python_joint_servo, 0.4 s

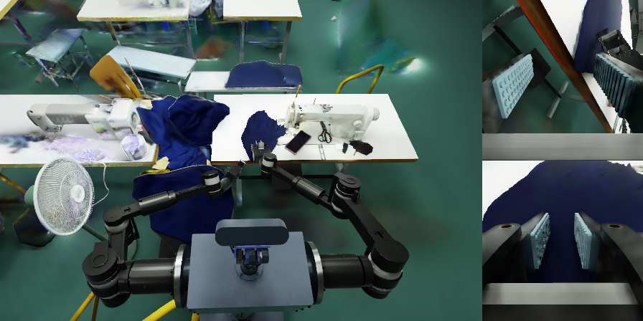R joints -24 98 -31 7 38 83, 778 -115 24, 88 2 -48, 3 -100 1, 25. L joints 21 74 -81 156 -47 40, 592 -6 56, 73 -35 -59, 42 -46 78, 58. Camera -136 38 1234, 55 -3 -84, -3 -100 2
right.servo_j([-0.420, 1.703, -0.548, 0.131, 0.661, 1.445])
right.gripper.move(0.025)
left.servo_j([0.360, 1.291, -1.421, 2.726, -0.815, 0.690])
left.gripper.move(0.058)

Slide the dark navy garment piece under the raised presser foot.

right.servo_j([-0.444, 1.686, -0.665, 0.083, 0.751, 1.483])
right.gripper.move(0.027)
left.servo_j([0.386, 1.351, -1.402, 2.775, -0.878, 0.410])
left.gripper.move(0.059)
